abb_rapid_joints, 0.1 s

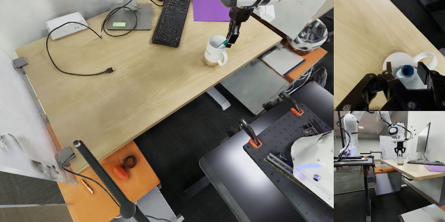R joints 16 29 -27 -129 27 152 -77, 517 -124 124, -1 -1 -100, -69 72 0, 49. Camera 163 445 676, 37 -26 -89, -56 -83 1
MoveAbsJ [15.7,28.7,-26.7,-128.9,26.7,151.8,-77.2], vmax, fine, tool0;
g_MoveTo 49.2;

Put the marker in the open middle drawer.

MoveAbsJ [15.8,28.4,-26.7,-129.2,26.6,151.9,-77.2], vmax, fine, tool0;
g_MoveTo 7.8;
